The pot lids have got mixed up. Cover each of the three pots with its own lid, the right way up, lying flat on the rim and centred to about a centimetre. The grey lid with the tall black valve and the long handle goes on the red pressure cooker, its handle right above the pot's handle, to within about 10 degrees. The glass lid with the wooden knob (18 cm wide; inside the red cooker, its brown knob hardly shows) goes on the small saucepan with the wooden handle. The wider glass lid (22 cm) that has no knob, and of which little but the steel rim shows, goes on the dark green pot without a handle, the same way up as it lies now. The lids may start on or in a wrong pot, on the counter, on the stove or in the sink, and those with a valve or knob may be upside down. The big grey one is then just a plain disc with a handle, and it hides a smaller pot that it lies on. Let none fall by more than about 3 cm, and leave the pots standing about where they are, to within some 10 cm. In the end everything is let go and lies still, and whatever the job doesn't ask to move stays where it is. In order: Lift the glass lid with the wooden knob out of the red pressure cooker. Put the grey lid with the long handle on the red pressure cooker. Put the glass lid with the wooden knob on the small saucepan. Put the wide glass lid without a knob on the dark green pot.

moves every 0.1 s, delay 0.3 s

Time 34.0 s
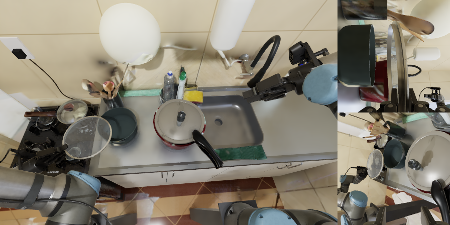C559 R561599322425566504565573522047 L391675310582490556491401496016

L526508542500506500490
L524512531500504500490
L518513516
L514513510
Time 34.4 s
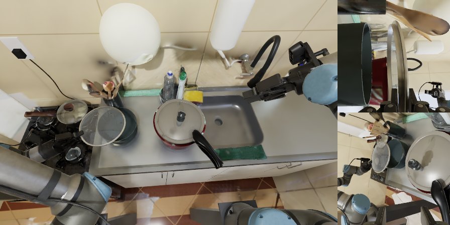C559 R561599322425566504565573522047 L403676327588488547489401495016

L506507504
L503503502
hold
hold
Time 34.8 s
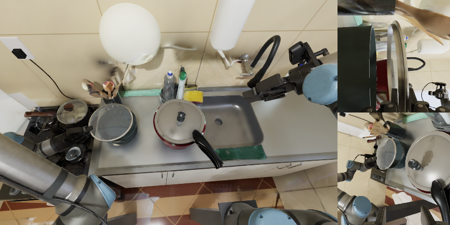C559 R561599322425566504565573522047 L410680333589488544489401495016

L499503500
L499507500
L499511500
L499512500
L499512500
L499512500
